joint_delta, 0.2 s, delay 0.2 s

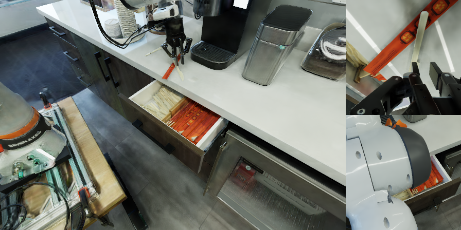R joints 3 21 2 -111 -27 124 127, 597 -23 41, -7 -35 -94, 96 -28 3, 22. Camera 190 -531 451, 38 53 -76, 80 -60 -2

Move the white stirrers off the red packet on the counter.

R496515500520534471513501
